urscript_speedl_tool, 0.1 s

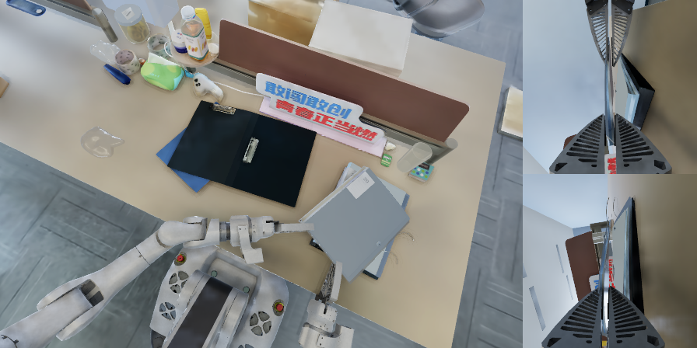R 227 881 44, 36 -1 93, -16 98 7, 8. L 145 858 152, 99 15 8, -15 99 7, 15. Base. Camera 949, 0 93 36, 100 0 0

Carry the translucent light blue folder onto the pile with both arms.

speedl(in_tool([0.030, 0.017, 0.011, 0.02, 0.06, 0.03]), a=5) # right
rq_move(255) # right
speedl(in_tool([-0.002, 0.010, 0.040, -0.05, 0.04, 0.03]), a=5) # left
rq_move(255) # left
set_base([0.000, 0.000, 0.00])
